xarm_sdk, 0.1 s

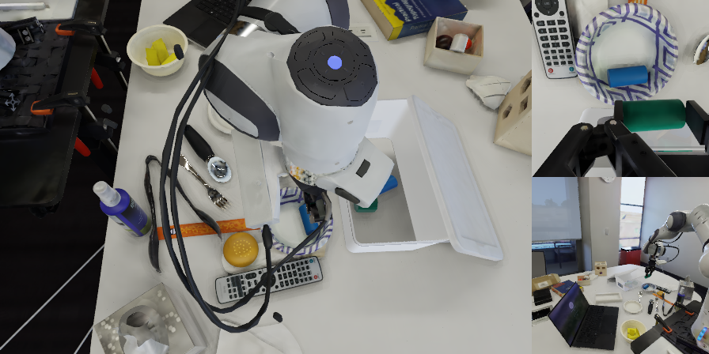R 626 -319 156, 6 13 -99, -11 99 12, 59. Camera 537 -553 689, 3 45 -89, 100 -6 0
arm.set_servo_cartesian([625.9, -318.5, 156.1, 173.1, 4.3, -174.1])
arm.set_gripper_position(574)

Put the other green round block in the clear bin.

arm.set_servo_cartesian([667.4, -273.5, 186.5, 175.3, 9.5, -181.4])
arm.set_gripper_position(191)
